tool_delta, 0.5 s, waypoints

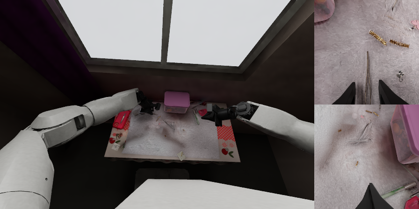R 272 685 273, -65 75 13, 19 -1 98, 0. L -31 854 386, 41 91 -11, -28 0 -96, 26. Base. Head 0 62. Camera 878, 1 88 47, 100 -1 0

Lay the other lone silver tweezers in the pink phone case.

R500500500 L496501510499500500502 B500500500
